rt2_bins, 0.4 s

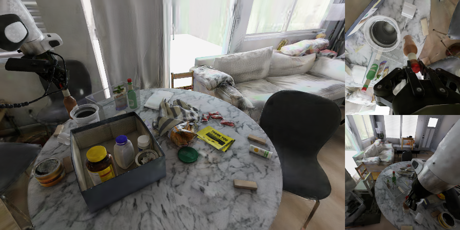R 507 270 232, 24 13 -96, -47 88 0, 26. Camera 230 -506 551, 67 47 -57, 57 -82 0

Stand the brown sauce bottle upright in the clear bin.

0 136 127 142 128 128 126 255
